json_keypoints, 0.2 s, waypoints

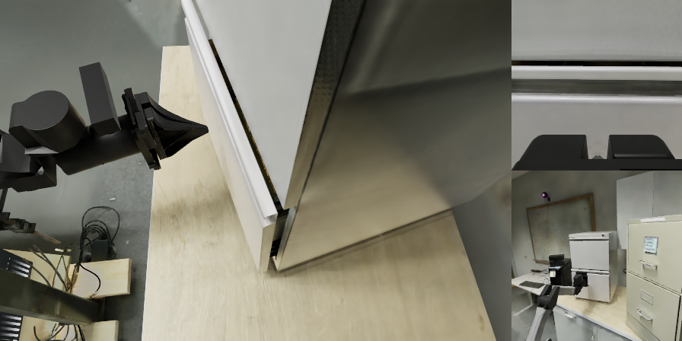R 658 109 243, 96 28 1, 28 -96 0, 0. Camera 710 -212 713, 5 46 -89, 100 -9 1
{"arm": {"points": [542.9, 75.8, 241.9, 655.3, 119.0, 243.1, 660.9, 99.8, 243.2]}}

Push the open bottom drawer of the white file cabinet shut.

{"arm": {"points": [552.4, 78.7, 242.3, 665.2, 120.8, 239.5, 670.6, 101.6, 239.3]}}
